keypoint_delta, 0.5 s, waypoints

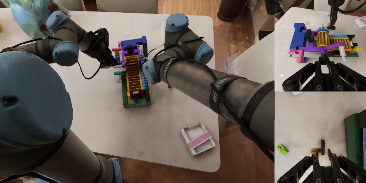R 101 711 450, -1 100 -7, -100 0 1, 36. L -161 645 495, 50 87 4, 10 -1 -99, 22. Camera 758, -7 88 46, 100 8 0

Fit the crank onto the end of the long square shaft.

R500529499495499498504499498 L500500500498500522502500478
